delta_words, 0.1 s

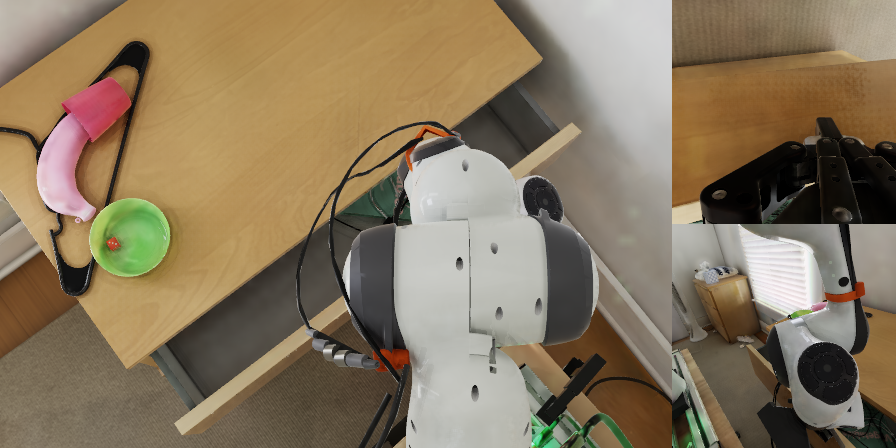R 141 1461 233, -36 93 -8, -74 -34 -58, 0. Camera 1398, 0 98 20, 100 0 0

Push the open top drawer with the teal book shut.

R left 25 up 1 away 45 tipaway 3 cw 3 tipleft 4
